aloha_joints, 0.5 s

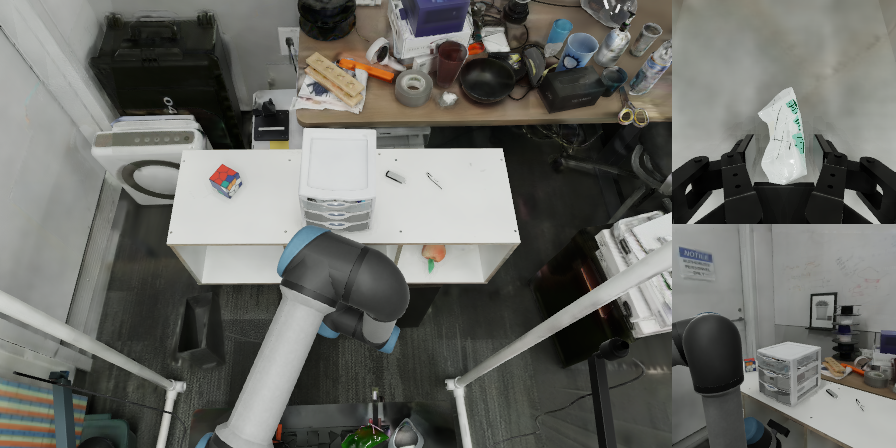R joints -204 -14 103 -210 -77 -20, 655 -89 -269, 56 0 -83, 0 -100 0, 52. Camera 89 -74 1116, 45 1 -89, 0 -100 -1
[-3.567, -0.252, 1.794, -3.663, -1.341, -0.355, 0.61]

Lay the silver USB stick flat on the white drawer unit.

[-3.590, -0.325, 1.915, -3.709, -1.328, -0.376, 0.61]
